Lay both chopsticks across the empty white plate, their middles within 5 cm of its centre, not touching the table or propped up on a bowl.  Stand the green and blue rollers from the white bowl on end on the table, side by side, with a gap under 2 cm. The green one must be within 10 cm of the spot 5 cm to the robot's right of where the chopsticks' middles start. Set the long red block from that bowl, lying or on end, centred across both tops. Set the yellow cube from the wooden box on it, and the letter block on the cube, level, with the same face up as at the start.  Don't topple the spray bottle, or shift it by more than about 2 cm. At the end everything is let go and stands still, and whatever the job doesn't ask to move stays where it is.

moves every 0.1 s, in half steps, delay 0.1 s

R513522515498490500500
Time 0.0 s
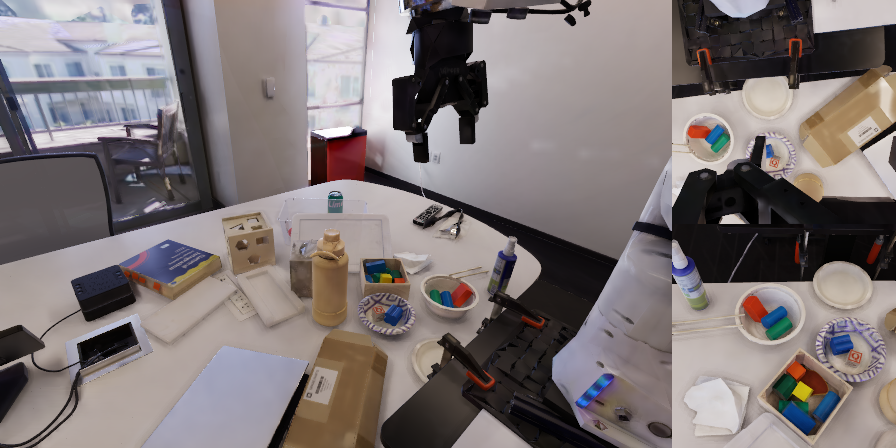C528 R540531362521597491419512442087e629453308

R526544531496482502500
R528546535498480502500
R535556546498476504500
R537560552498472504500
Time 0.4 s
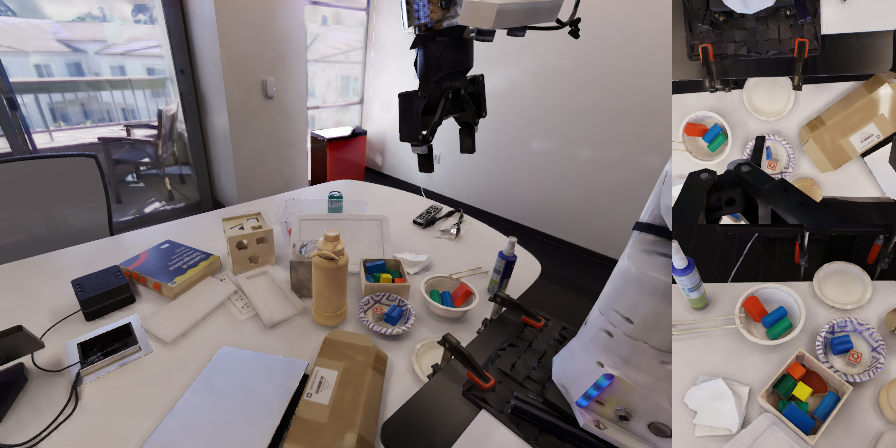C528 R542536364522597490423511437087e629453309

R541564556496468506500
R543568560496466506500
R543570562496466506500
R543572562496466506500
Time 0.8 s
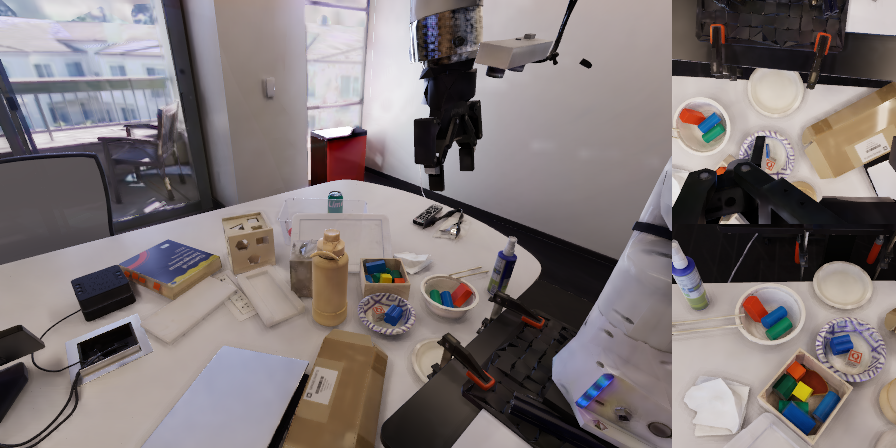C528 R548545371522597491432508427087e630452310

R531554546498474504500
R531552548498474504500
R531554554498472504500
R536560564496468506500
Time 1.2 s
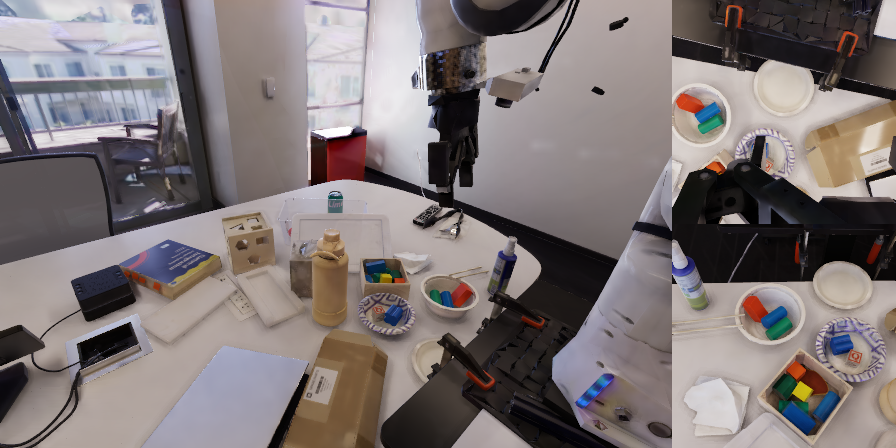C528 R553554377521597491443505418087e629451313

R540568570496466504500
R542570574496466504500
R540570572496466504500
R538570574494466504500
